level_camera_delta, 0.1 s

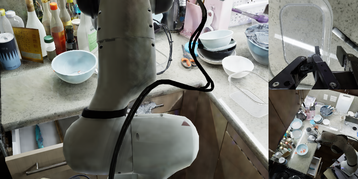R 1 722 1099, 13 99 9, -80 16 -58, 36. Camera 784, 0 63 78, 100 0 0

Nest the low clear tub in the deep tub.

R501502501501500500501
